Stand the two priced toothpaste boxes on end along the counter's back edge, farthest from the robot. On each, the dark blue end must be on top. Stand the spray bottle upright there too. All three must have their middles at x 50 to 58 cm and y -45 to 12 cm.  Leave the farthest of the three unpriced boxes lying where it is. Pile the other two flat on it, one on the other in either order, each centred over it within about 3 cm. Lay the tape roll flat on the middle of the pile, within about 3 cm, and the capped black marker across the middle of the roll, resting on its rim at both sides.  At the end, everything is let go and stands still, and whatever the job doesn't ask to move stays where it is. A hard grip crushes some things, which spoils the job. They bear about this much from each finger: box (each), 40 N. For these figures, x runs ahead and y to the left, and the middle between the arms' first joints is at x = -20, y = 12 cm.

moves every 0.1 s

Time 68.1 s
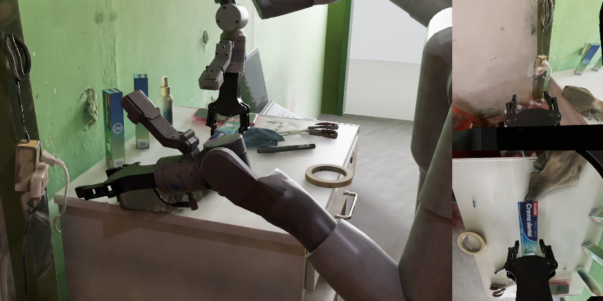C521 R501618569495598483405500530057e579528593 L445603479415530544546500589072e563624424

R501488500
R501485500
R501484500
R502484500
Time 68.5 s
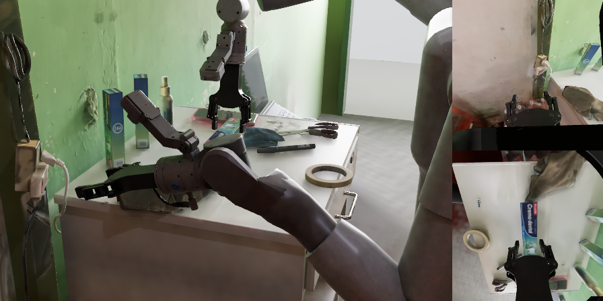C521 R502613569495598483405500530057e580526593 L445603479415530544546500589072e563624424

R501487500
R503488499
R506487499
R507486499
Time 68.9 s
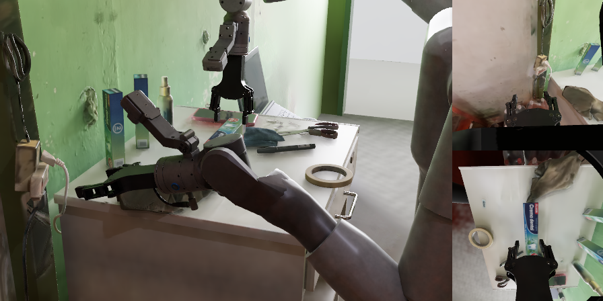C521 R503608568495598483405500530057e583524593 L445603479415530544546500589072e563624424

R507486499
R507486499
R507486499
R507486499
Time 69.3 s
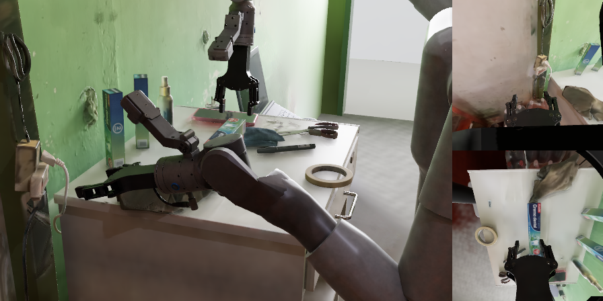C521 R506603568495598483405500530057e586521593 L445603479415530544546500589072e563624424

R506488500
R505490500e507490498
R505491500e506490498
R503495501
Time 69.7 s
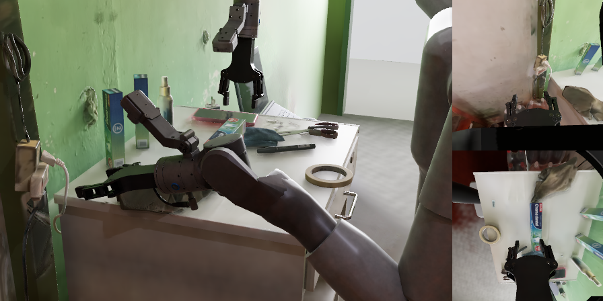C521 R508599567495598483405500530057e588518593 L445603479415530544546500589072e563624424

R501498500
hold
hold
R504504501e502501502
R514515502502497498500e505505505
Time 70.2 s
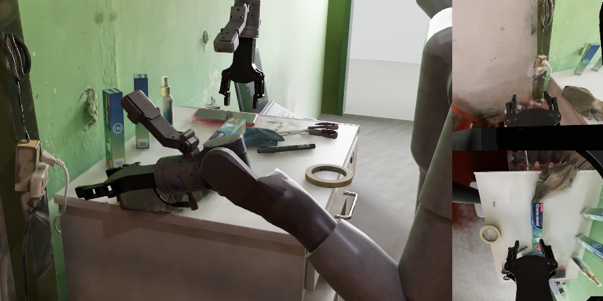C521 R509600567495599484404500529057e589519594 L445603479415530544546500589072e563624424

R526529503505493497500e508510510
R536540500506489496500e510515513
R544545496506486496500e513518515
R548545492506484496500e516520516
